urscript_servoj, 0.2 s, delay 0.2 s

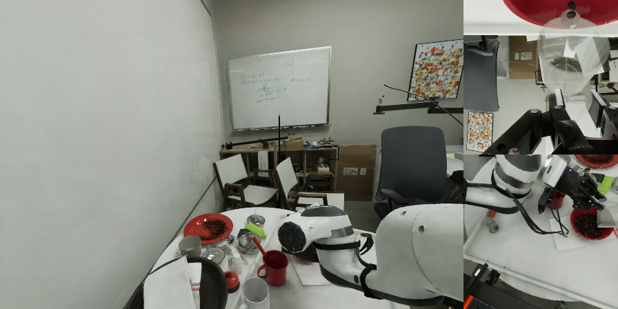R joints 72 89 -57 -117 13 147 110, 534 -135 175, 7 -91 -40, 100 8 -1, 26. Camera 401 567 628, 54 -80 -25, -84 -55 -7
servoj([1.2566, 1.5508, -0.9900, -2.0483, 0.2319, 2.5656, 1.9147])
rq_move(175)

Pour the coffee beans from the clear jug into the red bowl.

servoj([1.2467, 1.5212, -1.0093, -2.0623, 0.2183, 2.5736, 1.9043])
rq_move(255)
